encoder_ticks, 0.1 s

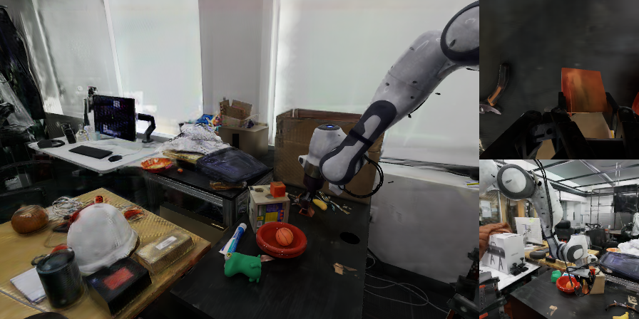R joints -18 57 6 -96 -24 164 -13, 669 -135 106, 15 -9 -98, -30 94 -13, 41. Camera 244 584 604, 71 -61 -35, -65 -76 1
1844,2702,2112,955,1776,3909,1902,41

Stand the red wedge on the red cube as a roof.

1832,2660,2125,924,1779,3875,1893,2
